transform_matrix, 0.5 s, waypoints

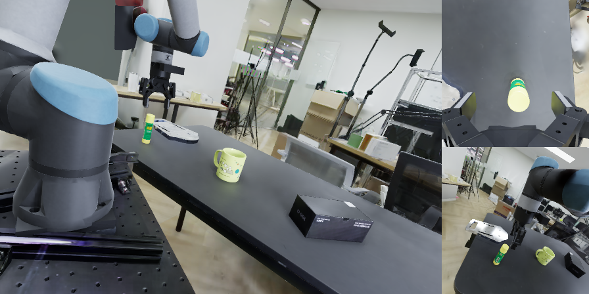R 310 458 134, 4 -12 -99, -96 -27 0, 85. Camera -49 -440 349, 59 75 -30, 80 -53 27
matrix: 0.264 -0.964 0.036 0.310 -0.956 -0.267 -0.124 0.458 0.129 -0.002 -0.992 0.134; gripper: 0.085

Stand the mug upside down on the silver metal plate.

matrix: 0.257 -0.964 0.074 0.328 -0.933 -0.267 -0.241 0.440 0.252 -0.007 -0.968 0.153
